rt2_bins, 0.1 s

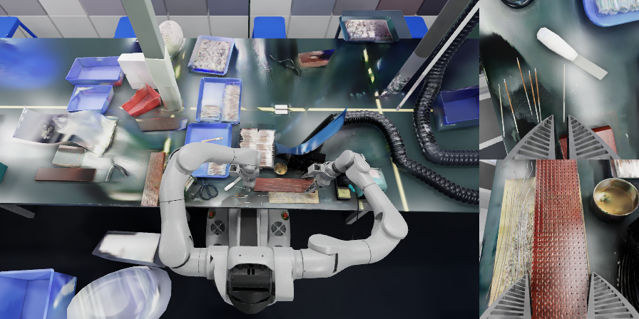R 450 -300 26, 1 43 -90, 100 -3 0, 76. L 426 0 39, 0 0 -100, 97 -23 0, 14. Camera -110 17 1393, 46 2 -89, 1 -100 -2

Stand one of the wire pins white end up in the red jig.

0 128 128 128 128 128 128 101 129 128 126 128 128 128 225
